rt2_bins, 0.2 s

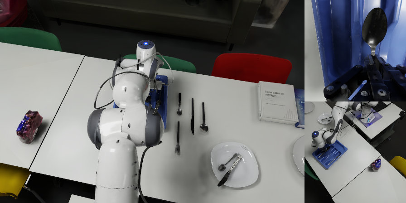R 746 94 66, 3 0 -100, -18 98 -1, 7. Camera 12 -95 1110, 53 12 -84, 22 -98 0

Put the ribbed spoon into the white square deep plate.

0 128 128 128 128 127 128 255
